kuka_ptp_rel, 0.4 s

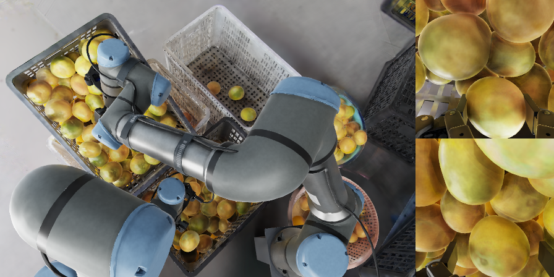R joints -36 -127 -83 -56 104 13, 473 212 414, -16 19 -97, 63 -73 -25, 87. L joints -121 -117 -150 -17 88 9, 131 72 230, -24 9 -97, -64 -77 8, 58. Camera 93 5 1332, 30 -9 -95, -10 -99 6

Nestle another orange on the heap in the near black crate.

R: PTP_REL {A1 -0.07, A2 -0.07, A3 0.00, A4 0.20, A5 0.05, A6 0.41}
R: GRIP(31.6)
L: PTP_REL {A1 -0.10, A2 -0.21, A3 -0.06, A4 0.12, A5 0.01, A6 -0.02}
L: GRIP(75.1)
